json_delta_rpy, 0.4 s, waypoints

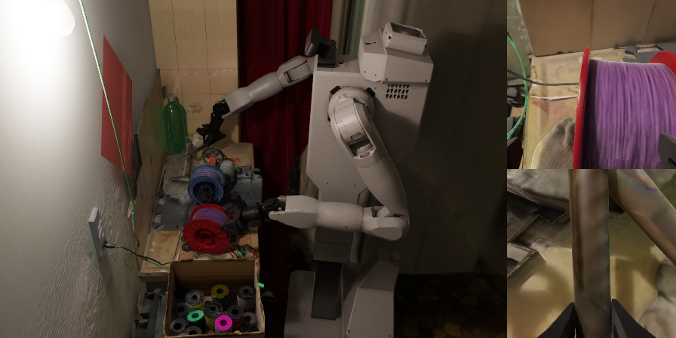R 661 -423 131, 38 10 -92, 78 -56 26, 23. L 435 234 201, 92 -4 -40, -2 -100 4, 89. Camera 127 1578 1379, 12 -82 -56, -99 -14 0

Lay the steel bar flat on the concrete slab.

{"right": {"position": {"x": 89.1, "y": 73.5, "z": 23.2}, "rotation": {"roll": 0.4, "pitch": -3.1, "yaw": 26.6}, "grip": 0.00}}
